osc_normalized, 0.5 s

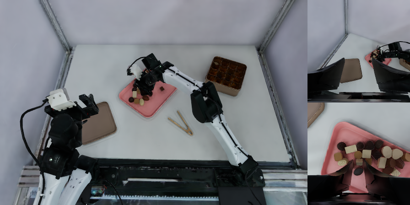R 435 114 29, 12 62 -77, 97 -23 -3, 30. L 213 324 296, 97 22 -7, 23 -95 21, 90. Camera -178 35 946, 51 2 -86, 2 -100 -1

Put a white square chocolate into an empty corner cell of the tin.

[0.001, -0.002, -0.005, 0.000, 0.000, 0.000, 1.00, 0.000, 0.000, 0.000, 0.000, 0.000, 0.000, -1.00]
